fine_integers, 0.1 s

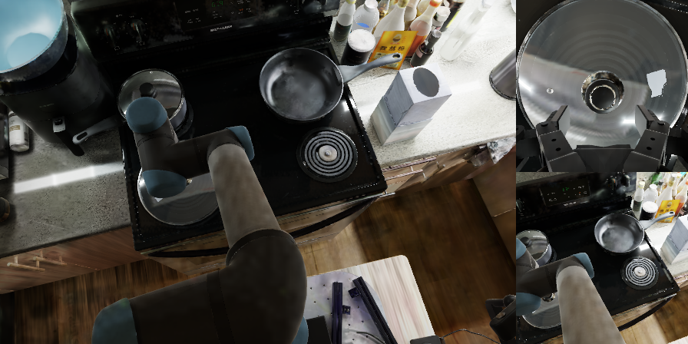R 475 89 118, 0 0 -100, -9 100 0, 65. Camera 63 24 1038, 32 -14 -94, -39 -92 0
47542,8899,11818,1389,-31358,-47,6469

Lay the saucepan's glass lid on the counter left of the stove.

52245,8795,20447,1521,-31393,29,6507
